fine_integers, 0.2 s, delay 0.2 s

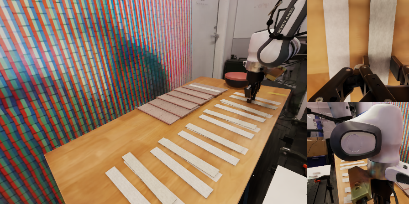R 423 -185 14, -1 -7 -100, 6 100 -7, 33. Camera 187 673 396, 71 -56 -43, -65 -76 -9
42320,-18457,1361,-925,-31279,1151,3307

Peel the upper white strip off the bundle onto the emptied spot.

42454,-18496,1361,-917,-31295,1150,517
